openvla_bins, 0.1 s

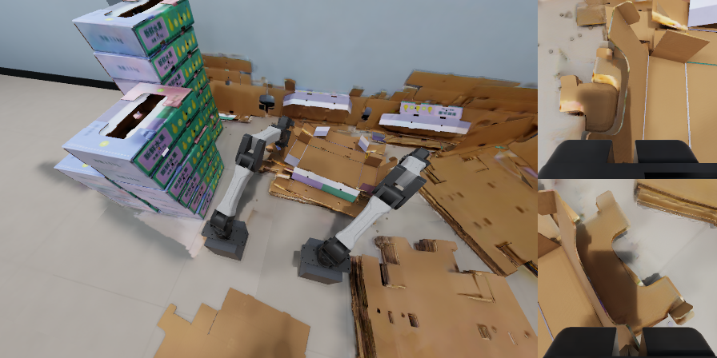R 662 26 925, 42 27 87, 55 68 -48, 0. L 87 -202 1085, 22 -5 97, 94 29 -19, 0. Camera 959, 0 -56 -83

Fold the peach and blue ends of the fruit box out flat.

133 135 131 128 128 129 0 121 129 135 128 128 128 0
